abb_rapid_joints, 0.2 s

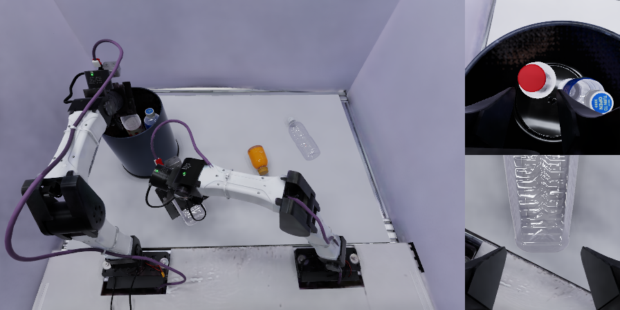R joints 71 126 115 -63 12 36, 162 132 116, 28 19 -94, 56 -83 -1, 87. L joints 4 94 87 -30 -6 -2, 457 360 241, 77 16 -61, 18 -98 -4, 49. Camera -110 9 856, 52 -2 -85, -2 -100 1
T_ROB_R: MoveAbsJ [71.3,125.7,115.2,-63.5,11.7,35.7], vmax, fine, tool0;
T_ROB_R: g_MoveTo 87.2;
T_ROB_L: MoveAbsJ [3.9,94.5,86.8,-30.2,-5.9,-1.6], vmax, fine, tool0;
T_ROB_L: g_MoveTo 49.0;

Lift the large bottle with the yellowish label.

T_ROB_R: MoveAbsJ [71.3,127.1,111.6,-58.9,11.9,36.4], vmax, fine, tool0;
T_ROB_L: MoveAbsJ [3.0,87.0,95.2,-37.7,-5.4,-1.7], vmax, fine, tool0;
T_ROB_L: g_MoveTo 51.9;
